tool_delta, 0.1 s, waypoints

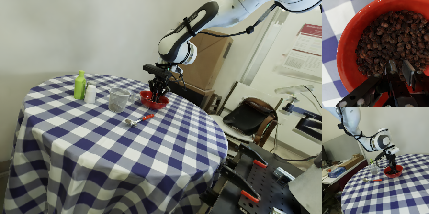R 55 275 792, 0 100 -1, -85 0 53, 13. Camera 314, 11 36 93, 95 -30 0

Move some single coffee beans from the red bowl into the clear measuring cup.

R501497499500500501492
